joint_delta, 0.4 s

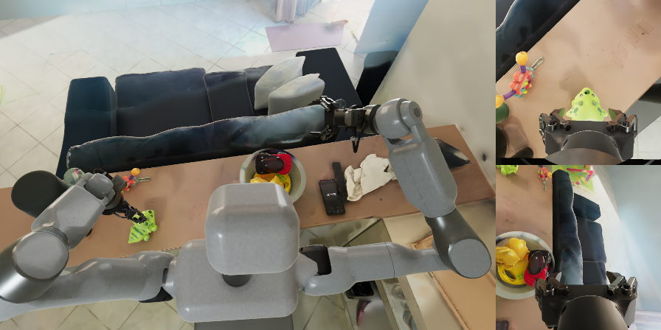R joints 120 18 -119 103 45 -16 -72, 462 -260 424, 53 49 -70, 79 1 61, 89. L joints 54 68 0 -130 -94 24 35, 256 364 166, 12 -8 -99, -63 -77 -1, 89. Camera -98 -22 1190, 46 -3 -89, -6 -100 0

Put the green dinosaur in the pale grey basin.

R500500500500500500500501 L532507506494482470474501
